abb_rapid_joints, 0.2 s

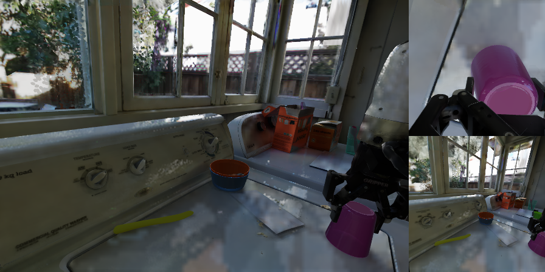R joints 14 7 14 -142 -6 152 84, 437 229 52, 6 2 -100, 78 62 6, 65. Camera 346 690 306, 77 -58 -26, -58 -81 7
MoveAbsJ [13.6,6.5,13.7,-142.0,-5.8,152.4,83.7], vmax, fine, tool0;
g_MoveTo 65.3;

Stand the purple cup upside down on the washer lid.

MoveAbsJ [13.8,6.6,13.6,-141.7,-5.8,152.2,83.6], vmax, fine, tool0;
g_MoveTo 25.4;
